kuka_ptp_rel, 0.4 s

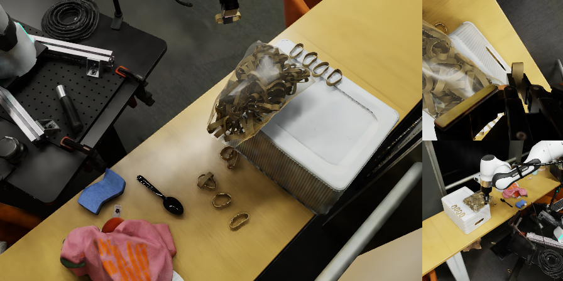R joints 6 9 18 -114 -5 127 -11, 558 239 298, 8 1 -100, -62 78 -4, 12. Camera 821 -320 900, -21 40 -89, 87 49 1

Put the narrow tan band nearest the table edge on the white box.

PTP_REL {A1 2.83, A2 8.81, A3 1.36, A4 12.49, A5 -3.02, A6 -4.84, A7 -6.20}
GRIP(0.5)
